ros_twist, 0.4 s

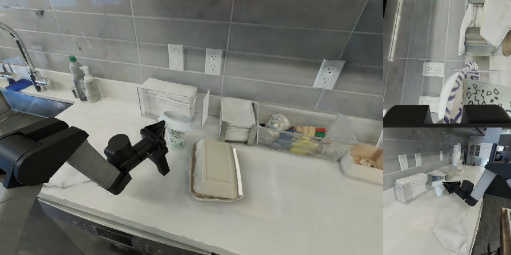R 559 -101 136, 88 -43 17, 16 -7 -99, 8. Camera 53 -374 564, 75 24 -62, 32 -95 2

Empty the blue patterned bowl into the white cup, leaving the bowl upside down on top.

twist: {linear: {x: 0.000, y: -0.002, z: 0.000}, angular: {x: 0.00, y: 0.00, z: 0.00}}
gripper: {position: 0.006}
